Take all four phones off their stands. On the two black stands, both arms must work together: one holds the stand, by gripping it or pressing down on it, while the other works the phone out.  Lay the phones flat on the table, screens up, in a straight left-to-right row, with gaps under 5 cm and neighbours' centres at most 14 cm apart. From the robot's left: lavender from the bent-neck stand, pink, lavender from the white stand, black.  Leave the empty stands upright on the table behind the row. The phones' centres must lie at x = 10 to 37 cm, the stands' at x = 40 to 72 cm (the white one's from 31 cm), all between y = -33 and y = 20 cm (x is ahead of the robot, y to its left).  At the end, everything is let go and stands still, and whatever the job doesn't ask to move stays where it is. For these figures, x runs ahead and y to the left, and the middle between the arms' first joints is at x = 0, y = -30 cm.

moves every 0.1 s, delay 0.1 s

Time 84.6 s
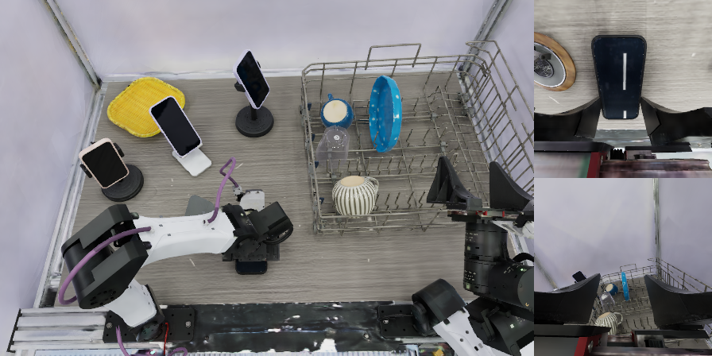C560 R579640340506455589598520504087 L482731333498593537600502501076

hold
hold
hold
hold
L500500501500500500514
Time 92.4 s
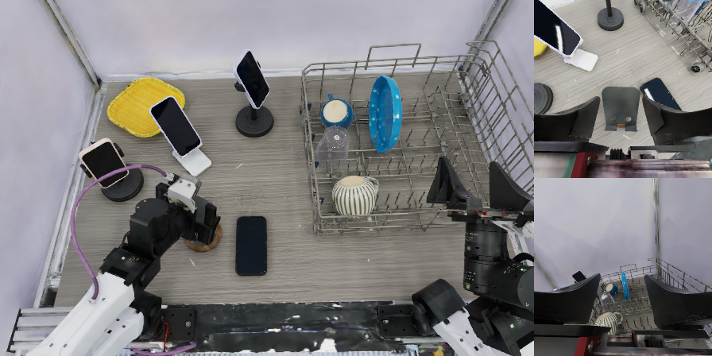C560 R579640340506455589598520504087 L453710353539545580590501456080

L500500499500500500460
L500500500500500500460
L500500500500500500460
L500500500500500500460
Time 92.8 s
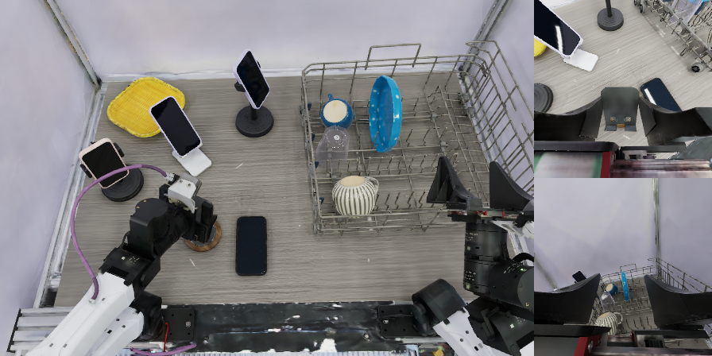C560 R579640340506455589598520504087 L453710353539545580590501456068

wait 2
L500498500
L500495500
L500488500
L500480500
L503472504
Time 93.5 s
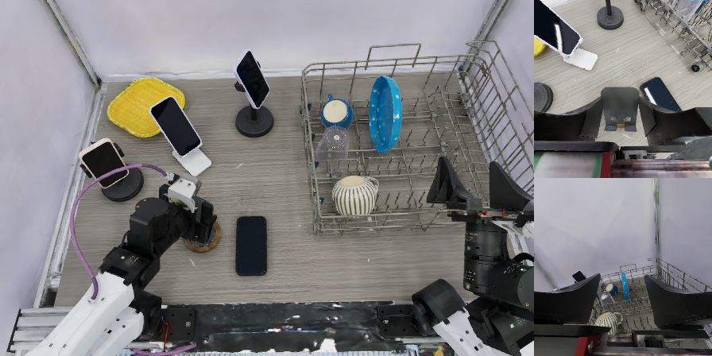C560 R579640340506455589598520504087 L453709353539546580590500456068

L506465508
L515468518503502499490
L523477527501504500490
L519487524
